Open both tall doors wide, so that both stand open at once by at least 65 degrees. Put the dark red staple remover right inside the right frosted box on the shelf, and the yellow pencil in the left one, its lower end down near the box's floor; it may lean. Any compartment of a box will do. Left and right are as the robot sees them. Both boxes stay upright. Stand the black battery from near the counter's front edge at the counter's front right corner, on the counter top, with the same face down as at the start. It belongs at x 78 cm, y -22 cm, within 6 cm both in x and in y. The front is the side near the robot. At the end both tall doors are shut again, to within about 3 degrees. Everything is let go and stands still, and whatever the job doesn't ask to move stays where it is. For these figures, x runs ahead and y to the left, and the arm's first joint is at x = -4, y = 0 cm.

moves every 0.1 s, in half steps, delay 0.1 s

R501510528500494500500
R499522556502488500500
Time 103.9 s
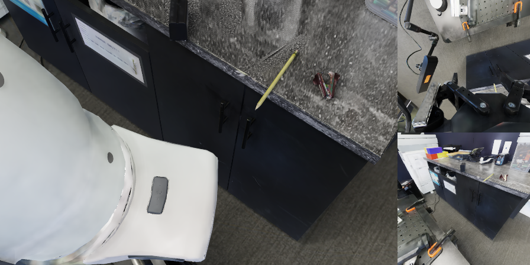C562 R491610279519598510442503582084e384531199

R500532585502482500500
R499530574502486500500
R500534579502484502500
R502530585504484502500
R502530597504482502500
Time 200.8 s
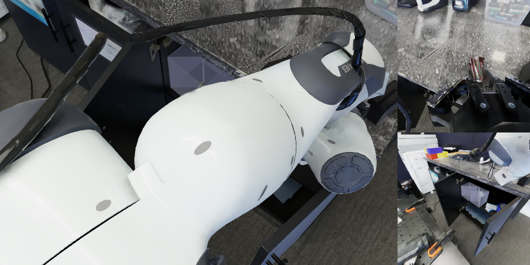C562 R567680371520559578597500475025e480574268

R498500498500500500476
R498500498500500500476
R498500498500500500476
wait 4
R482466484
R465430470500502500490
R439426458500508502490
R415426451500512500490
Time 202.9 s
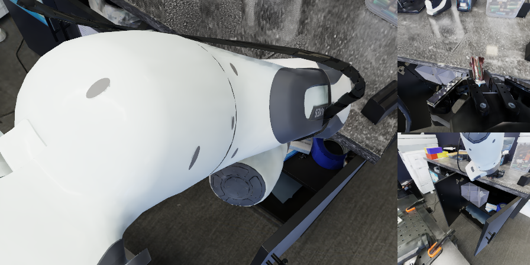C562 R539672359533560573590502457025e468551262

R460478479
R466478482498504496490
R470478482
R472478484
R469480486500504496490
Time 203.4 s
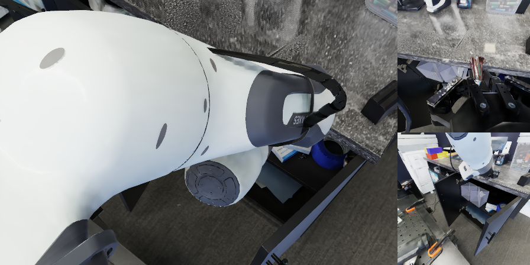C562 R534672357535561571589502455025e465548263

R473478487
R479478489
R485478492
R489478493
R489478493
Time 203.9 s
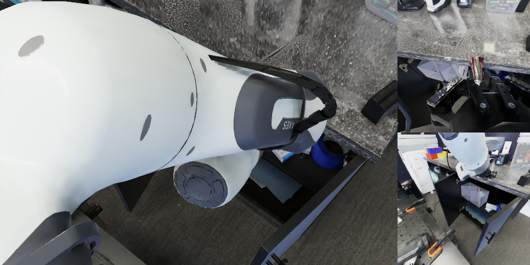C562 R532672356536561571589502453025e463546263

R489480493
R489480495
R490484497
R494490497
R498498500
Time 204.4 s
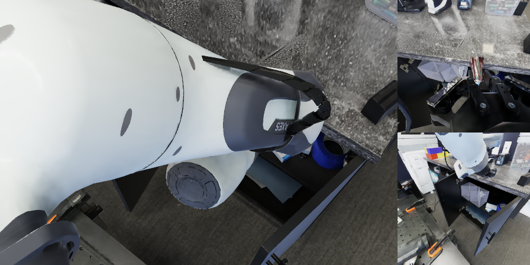C562 R531669355537560571588500453025e461544262

R502504500
R504508500
R504508502
R504506502
R502506504
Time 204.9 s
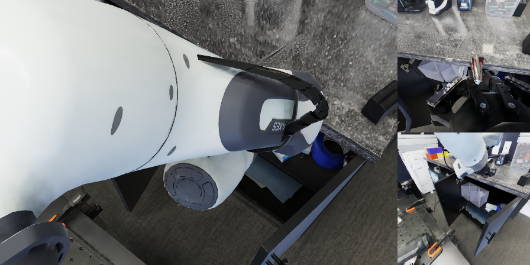C562 R530669355537560571588500453025e461543262

R502506504
R502506504
R502506504
R502506504
R502506504
R503506504
R503504504
R503502504
R503500504
R503500504
hold
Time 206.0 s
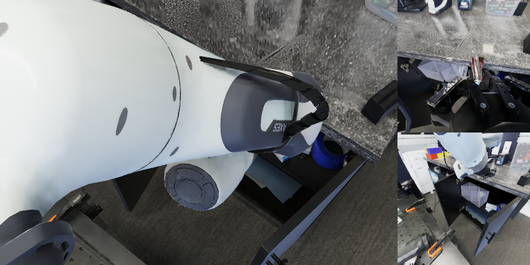C562 R531669355537560571588500453025e461544262

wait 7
R500502496e500500498
R498506496496496500490e502502500
R495514491492492499490e504504502
R493524489488486497490e505508505
R490534487483482494490e507512509
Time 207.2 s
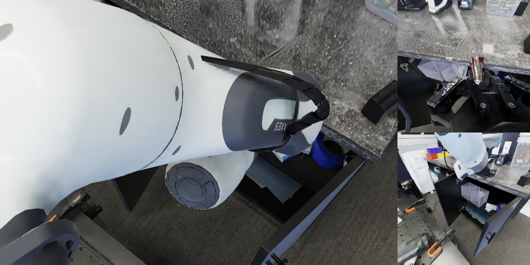C562 R530671355536561570589499455025e462545263

R488544484479476493490e508516513
R488552482475472491490e510520517
R488558480473468491490e509524521
R491562477469466488490e509526525
R495566471465464486490e509528527
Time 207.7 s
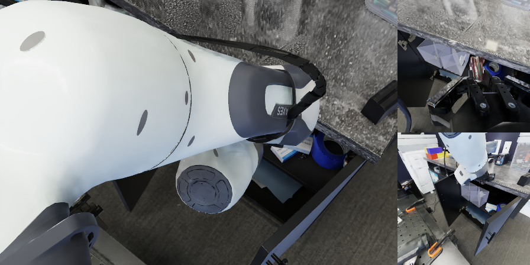C562 R528680351528569566595487473025e464548265

R500568468464462483490e508532531
R506570466462458481490e508534533
R512568467460456479490e506536535
R518568468459456477490e506538537
R522564470459454473490e505540539
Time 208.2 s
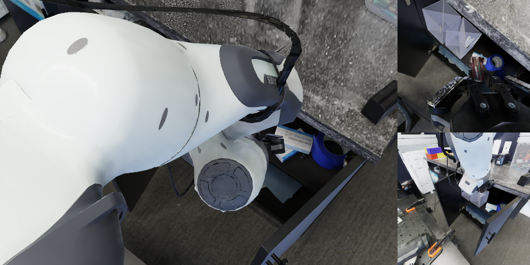C562 R528692344520581555596472506025e466553269

R527560475459452471490e503542541
R532556482459448469490e501544540
R536552488460448465490e501546540
R536548498462446463490e499548540
R537542509464444461490e499548540
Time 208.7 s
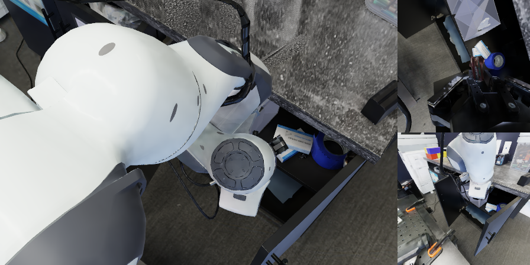C562 R533703341522589540580460546025e467561275

R538538519467442460490e497550540
R535534528469440460490e495550540
R529532540471438458490e493550539
R520528551473438458490e491550537
R511526560477438459490e489550537
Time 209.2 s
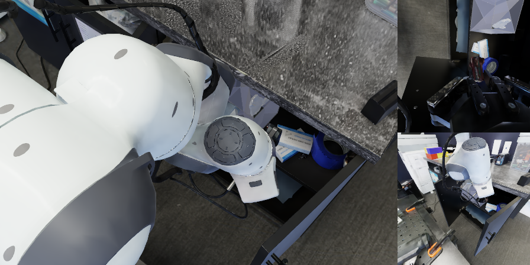C562 R537709346530590533544457579025e467570281

R502524569479438461490e490548535
R491524573482438464490e488548533
R482524578486436464490e488546531
R474524577488438466490e489544527
R461526572492442469490e487542527
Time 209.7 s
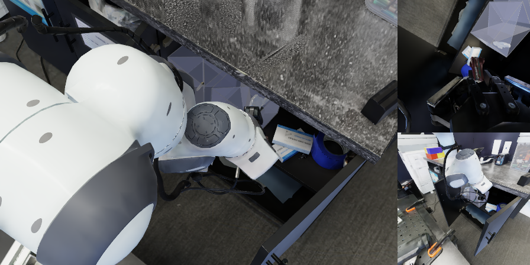C562 R535713360536585537498461592025e466578287

R449526570493444473490e485540526
R439524569495448475490e483538526
R438522565496452479490e483536524
R436520559498454482490e483532520
R439520551498456484490e486530518
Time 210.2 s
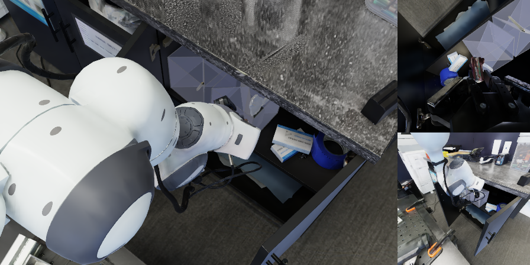C562 R523718373534581547461467586025e464585290

R445520540498462486490e488526515
R450518532499468488490e488524513
R454514529499474490490e489520511
R463510522499478492490e491514509
R472508515499484494490e493510507
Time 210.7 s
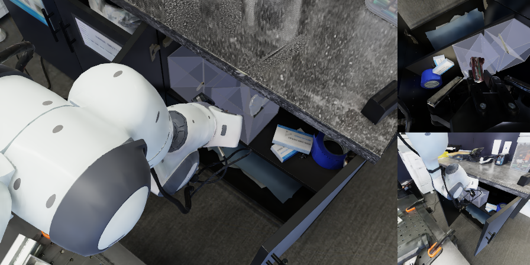C562 R514722378531579552444471577025e463589292

R482502512500488496490e496506503
R489500507500492498490
R491500505500494498490
R494500501
R494502501
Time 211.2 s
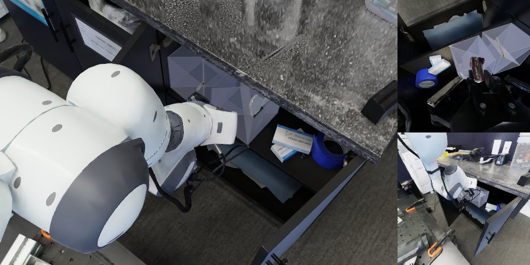C562 R513722380530579553441471575025e462590293

R494502501
R494502501
R496500502
R496500502
hold
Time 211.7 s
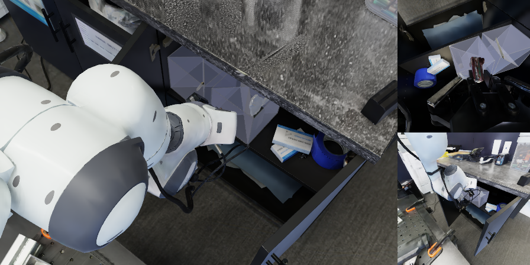C562 R512722380529579554439472574025e462590293

hold
hold
hold
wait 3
R517504522506498499490
R535508547514498498490
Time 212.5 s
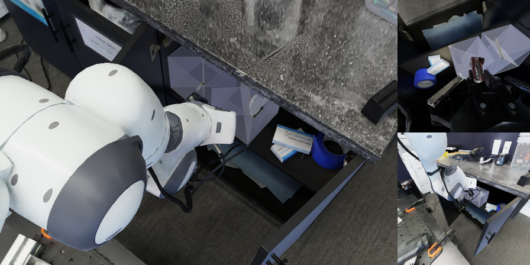C562 R512722380529579554439472574025e462592293

R552512567521500494490
R563520578523500495490
R566524585525500493490
R566524589527500493490
R568522589527502495490
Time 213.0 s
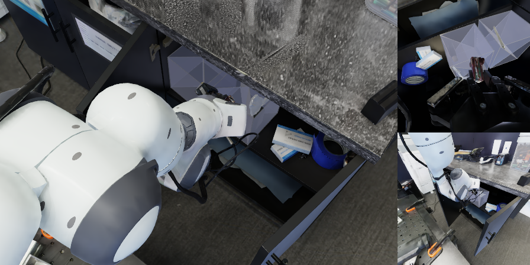C562 R520723392531571563436466569025e465605291

R566520583525502495490
R557516561519504496490
R546522540512504497490
R533530524504504497490
R522534515500504498490
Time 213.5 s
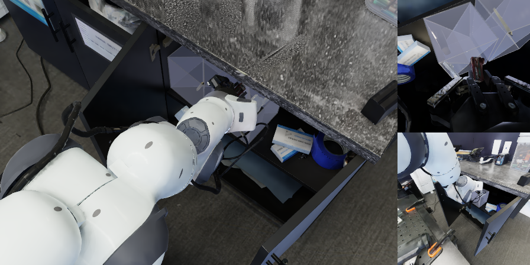C562 R527728402533563570435461565025e465624287

R517534510496504498490
R513526510496504498490
R511522507493504495490
R511520505491504495490
R512520503489502495490
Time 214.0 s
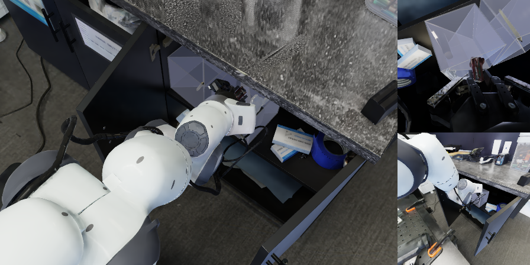C562 R528733402535564569435463567025e462631287

R510520503489502495490
R512520501489502495490
R512518499490502497490
R512512499492502497490
R512508497494502499490
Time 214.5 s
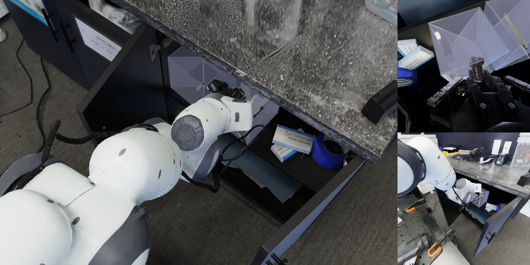C562 R527736403536566566434468568025e459633288

R514506498
R514504498
R514504498
R510502499
R504502500
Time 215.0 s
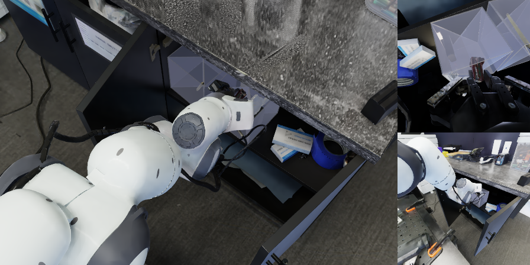C562 R529736403537567564434470569025e458634288

R500502500
hold
hold
hold
hold
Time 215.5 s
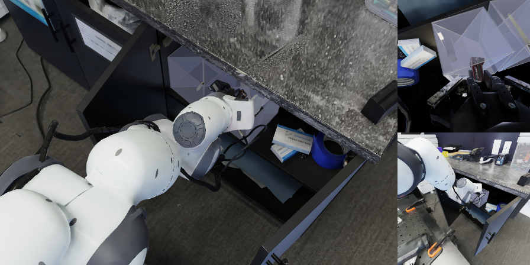C562 R529736403537567564434470569025e458634288

hold
R500500500500500500516
R500500500500500500516
R500500500500500500516
R500500500500500500510
hold
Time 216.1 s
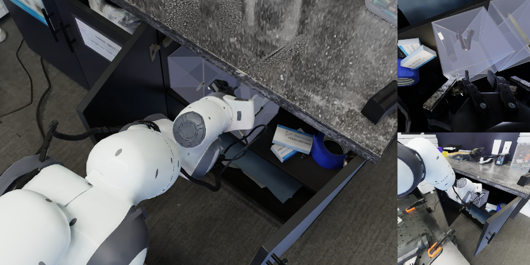C562 R529736403537567564434470569040e458634288

hold
hold
hold
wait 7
R475472471498494500460
R449442441496488498460
